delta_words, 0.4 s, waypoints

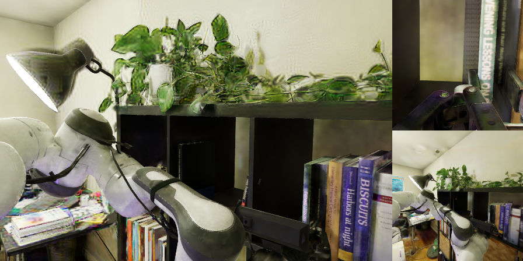R 256 245 570, 67 -21 71, 72 -2 -69, 30. Camera 346, 0 7 100, 100 -1 0

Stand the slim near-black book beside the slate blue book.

R left 2 down 3 away 3 cw 2 tipleft 1 close 29
